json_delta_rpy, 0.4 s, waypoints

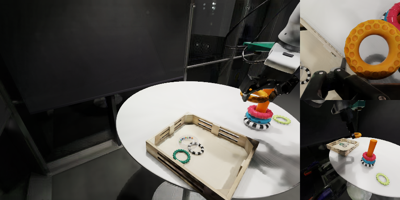R 493 9 187, 28 -17 -94, -56 -83 -2, 83. Camera 283 556 444, 77 -42 -47, -50 -87 -4

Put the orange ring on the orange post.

{"arm": {"position": {"x": 15.9, "y": -135.0, "z": 37.7}, "rotation": {"roll": -1.2, "pitch": 0.3, "yaw": -18.9}, "grip": 0.74}}
